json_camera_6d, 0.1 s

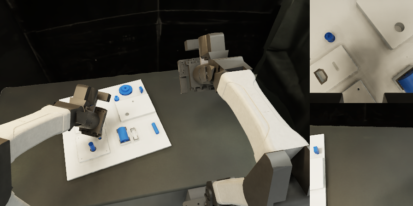R 133 -49 705, -13 -9 99, 98 -14 12, 74. L -211 119 775, 12 20 97, 96 21 -16, 10. Camera 716, 0 -64 -77
{"right": {"position": [0.133, -0.049, 0.705], "rotation": [-0.125, -0.987, -0.103, 0.984, -0.137, 0.117], "gripper": 0.074}, "left": {"position": [-0.211, 0.119, 0.775], "rotation": [0.234, -0.958, 0.167, 0.965, 0.207, -0.163], "gripper": 0.010}}

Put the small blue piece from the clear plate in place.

{"right": {"position": [0.133, -0.049, 0.705], "rotation": [-0.125, -0.987, -0.103, 0.984, -0.136, 0.117], "gripper": 0.074}, "left": {"position": [-0.211, 0.120, 0.776], "rotation": [0.222, -0.972, 0.078, 0.965, 0.207, -0.163], "gripper": 0.000}}
